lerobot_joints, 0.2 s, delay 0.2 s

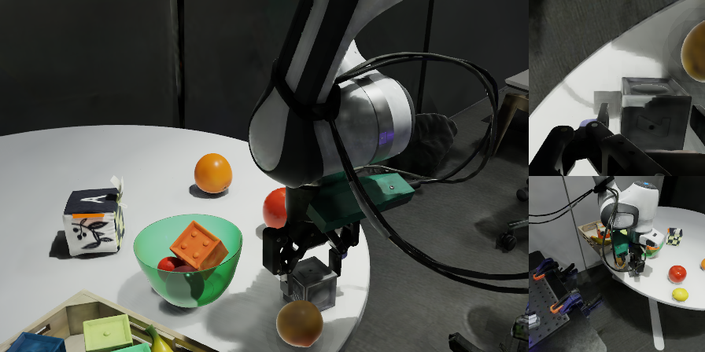R joints 2 32 -14 -131 24 161 -2, 490 -132 37, -1 0 -100, 50 86 0, 78. Camera 197 559 576, 42 -79 -45, -88 -47 0
{"j1.pos": 2.3, "j2.pos": 32.2, "j3.pos": -13.8, "j4.pos": -131.4, "j5.pos": 23.9, "j6.pos": 161.4, "j7.pos": -1.5, "grip.pos": 88}

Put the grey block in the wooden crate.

{"j1.pos": 2.3, "j2.pos": 32.2, "j3.pos": -13.8, "j4.pos": -131.4, "j5.pos": 24.0, "j6.pos": 161.4, "j7.pos": -1.5, "grip.pos": 39}
